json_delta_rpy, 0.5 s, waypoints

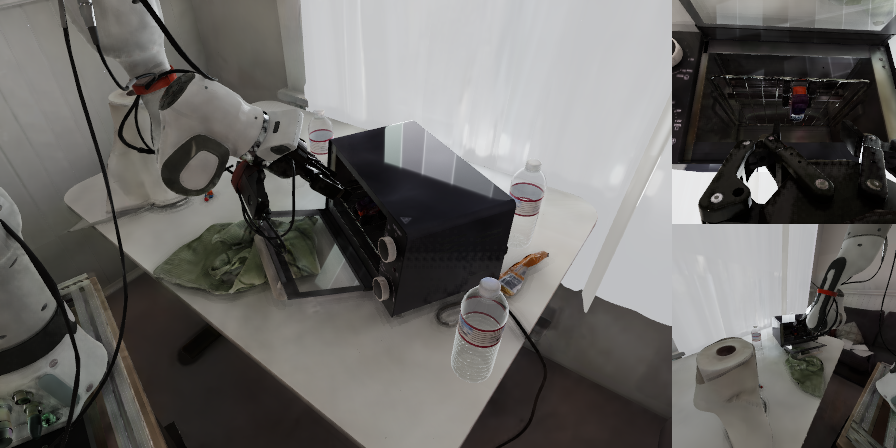R 542 3 173, 69 -15 -71, 22 98 1, 69. Camera 155 -573 634, 42 66 -62, 81 -58 -6

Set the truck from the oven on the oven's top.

{"arm": {"position": {"x": 53.8, "y": -17.7, "z": -58.5}, "rotation": {"roll": -0.8, "pitch": -0.8, "yaw": -2.1}}}
